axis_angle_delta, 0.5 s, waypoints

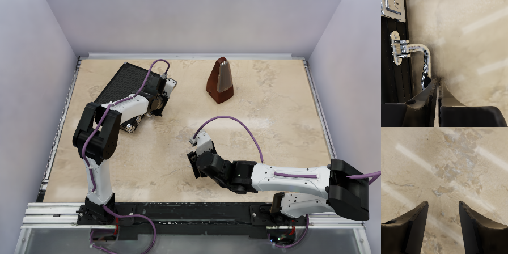R 173 -21 104, 68 46 -58, 56 -83 0, 46. L 438 153 21, 55 -7 -83, -42 -89 -20, 4. Camera -157 6 955, 48 0 -88, 0 -100 0

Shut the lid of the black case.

right gripper: 4.6
left position: 0.9 1.5 0.1; rotation: 0.04 -0.30 -0.95 1.1; gripper: 0.4
